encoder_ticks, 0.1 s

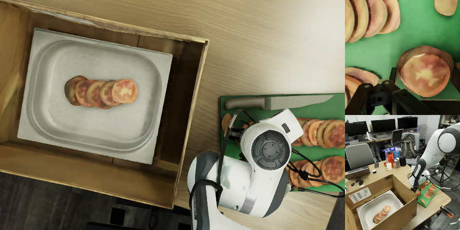R joints -1 31 -6 -131 0 157 -4, 491 -71 41, -9 -2 -100, 6 100 -3, 74. Camera 670 83 1256, -13 4 -99, 15 -99 -6
2031,2397,1979,558,2049,3836,2004,74

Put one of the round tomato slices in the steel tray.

2031,2397,1979,558,2049,3836,2004,68
